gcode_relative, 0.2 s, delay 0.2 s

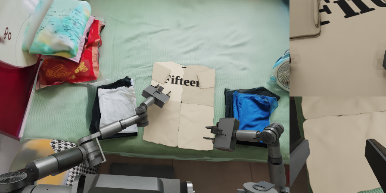R 346 -342 149, 24 58 -78, 96 -26 10, 50. L 658 -120 18, 71 -44 -54, -53 -85 0, 80. Camera 42 -40 1194, 43 3 -90, 6 -100 -1

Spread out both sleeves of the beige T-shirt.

T1 G91 G1 X0.0 Y0.0 Z0.0 A0.0 B0.0 C0.0 S50.4
T2 G91 G1 X0.4 Y-0.3 Z-1.0
